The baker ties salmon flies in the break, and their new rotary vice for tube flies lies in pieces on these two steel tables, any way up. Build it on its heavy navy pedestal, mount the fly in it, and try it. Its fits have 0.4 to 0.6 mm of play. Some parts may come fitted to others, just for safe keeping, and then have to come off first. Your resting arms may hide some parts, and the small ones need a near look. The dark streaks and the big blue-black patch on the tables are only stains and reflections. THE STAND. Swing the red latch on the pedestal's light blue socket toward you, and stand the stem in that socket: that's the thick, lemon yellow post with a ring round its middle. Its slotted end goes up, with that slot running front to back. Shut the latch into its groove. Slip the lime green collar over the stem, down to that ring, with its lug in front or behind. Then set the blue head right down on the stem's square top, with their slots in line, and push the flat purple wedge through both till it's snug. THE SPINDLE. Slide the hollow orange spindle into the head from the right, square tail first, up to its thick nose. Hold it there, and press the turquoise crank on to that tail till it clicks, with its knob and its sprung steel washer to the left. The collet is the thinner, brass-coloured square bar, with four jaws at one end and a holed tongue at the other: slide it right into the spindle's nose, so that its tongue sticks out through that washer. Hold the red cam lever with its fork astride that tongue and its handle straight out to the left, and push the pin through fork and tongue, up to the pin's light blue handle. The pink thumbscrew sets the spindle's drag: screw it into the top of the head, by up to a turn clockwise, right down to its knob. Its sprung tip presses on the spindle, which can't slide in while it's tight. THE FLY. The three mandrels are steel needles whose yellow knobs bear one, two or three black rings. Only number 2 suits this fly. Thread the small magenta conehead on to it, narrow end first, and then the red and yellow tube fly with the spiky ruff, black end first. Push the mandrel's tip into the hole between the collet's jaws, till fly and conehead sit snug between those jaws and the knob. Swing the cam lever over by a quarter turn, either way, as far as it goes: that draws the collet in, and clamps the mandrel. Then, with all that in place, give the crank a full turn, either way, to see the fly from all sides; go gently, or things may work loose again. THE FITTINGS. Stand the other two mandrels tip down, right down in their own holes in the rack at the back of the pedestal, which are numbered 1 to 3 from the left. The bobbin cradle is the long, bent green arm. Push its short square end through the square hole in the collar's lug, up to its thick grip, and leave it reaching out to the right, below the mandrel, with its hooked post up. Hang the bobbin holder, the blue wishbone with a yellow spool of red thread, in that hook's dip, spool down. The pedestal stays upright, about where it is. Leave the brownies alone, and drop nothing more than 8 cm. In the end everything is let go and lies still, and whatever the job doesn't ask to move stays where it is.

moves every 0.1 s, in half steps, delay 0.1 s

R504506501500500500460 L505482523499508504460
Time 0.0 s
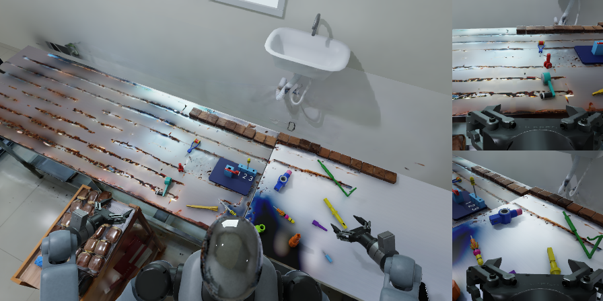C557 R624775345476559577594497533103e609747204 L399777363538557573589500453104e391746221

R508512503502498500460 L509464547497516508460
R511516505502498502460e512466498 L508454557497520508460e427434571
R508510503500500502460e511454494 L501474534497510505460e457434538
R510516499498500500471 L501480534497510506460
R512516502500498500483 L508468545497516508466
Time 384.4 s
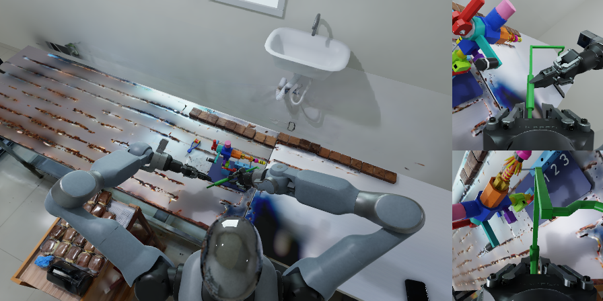C557 R508765382442573537538564433014e618675310 L491762382593531480512424436029e391687327

R490496501504498499490
R488496500502496498490 Le506492503
R490496497 Le506492503
R494496501
R498498502
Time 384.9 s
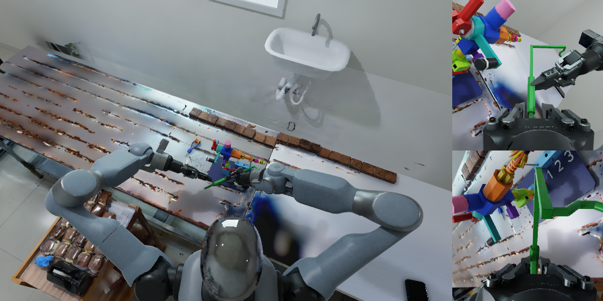C557 R505765382442573536540564435014e617674311 L491762381593531480512424436029e392686327

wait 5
L516508500
L528514498502502500500
L527516494
L522512495
L520510497
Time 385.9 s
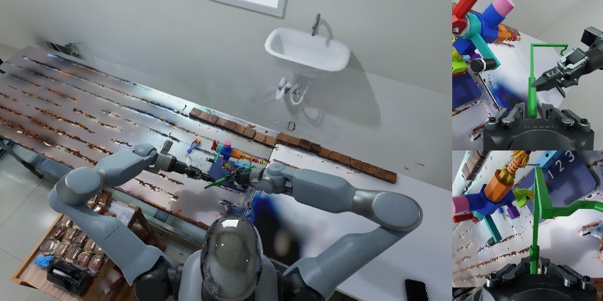C557 R505764382442573536540564435014e617674311 L495764381593531479511424436029e393686329

L518508496
L516506496
L512506496
L512506496
L510506499
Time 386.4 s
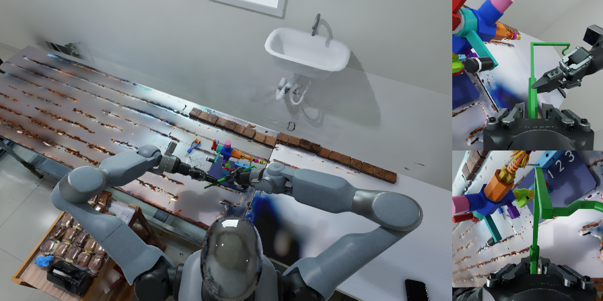C557 R505764382442573536540564435014e617674311 L499765380593531479511424436029e394686331

L510504499
L510504499
L506504499500500500477
L502502500500500500477
L500502500500500500483
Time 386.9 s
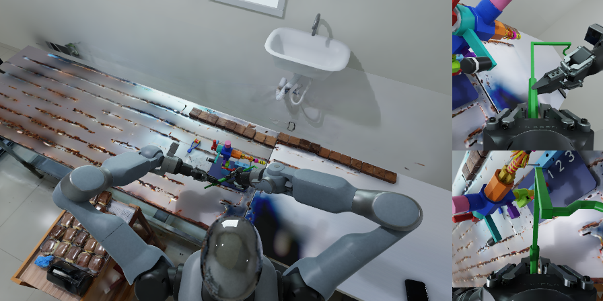C557 R505764382442573536540564435014e617674311 L501766380593531479511424436019e395687332

L500500500500500500492
L500500500500500500492
L500500500500500500492
hold
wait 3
R500500500502500500514
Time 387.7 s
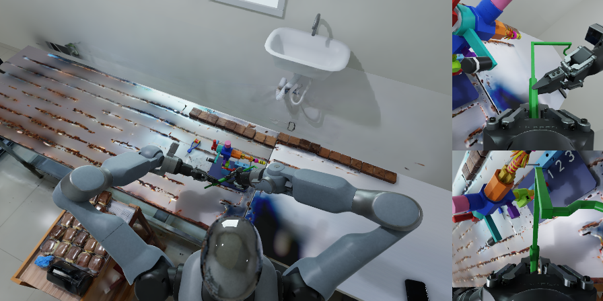C557 R505764382442573536540564435014e617674311 L501766380593531479511424436015e395687332

R500500500502500500512
R500500500500500500510
hold
hold
hold
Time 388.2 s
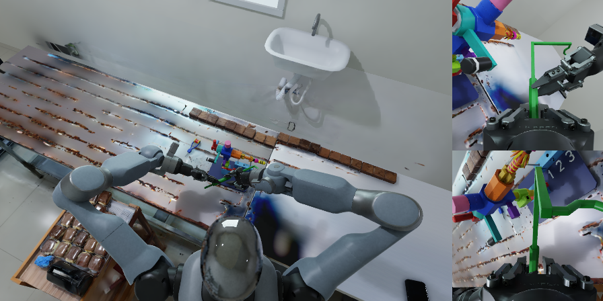C557 R505764382442573536540565435025e618675310 L501766380593531479511424435015e395687332

hold
R526466482
R550434467
R539442462497504510505
R519474461492508517505
R506500455483512523500
R500506456480514527500
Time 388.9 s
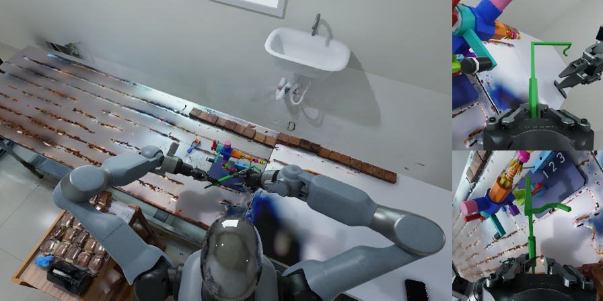C557 R512754373436569535530564429030e628681296 L501766380593531479511424435015e395687332

R498510456480512529500
R496514454478512529500
R494514454478512529500
R496514454478512529500
R496512456476510530500
